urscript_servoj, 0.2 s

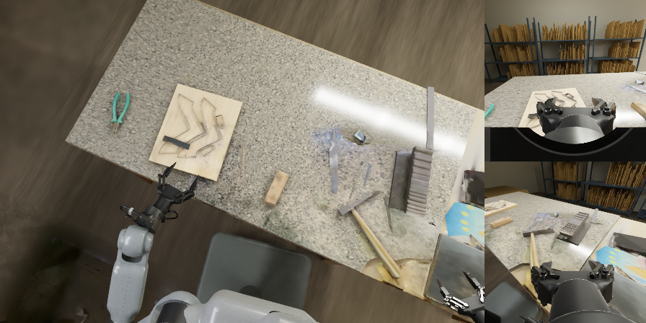R joints 55 -42 -67 95 37 -25 -78, 297 -567 135, 71 40 -58, 50 -87 1, 89. L joints 98 -57 -74 -134 -43 35 20, 419 343 150, 94 -23 -25, -24 -97 -1, 89. Camera 195 94 1372, 24 6 -97, 25 -97 0
servoj([0.9635, -0.7378, -1.1671, 1.6634, 0.6478, -0.4396, -1.3692]) # right
rq_move(0) # right
servoj([1.7080, -0.9874, -1.2859, -2.3434, -0.7477, 0.6173, 0.3405]) # left
rq_move(0) # left

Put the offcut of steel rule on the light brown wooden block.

servoj([1.7060, -0.9561, -1.2922, -2.3204, -0.7469, 0.6157, 0.3690]) # left
rq_move(113) # left
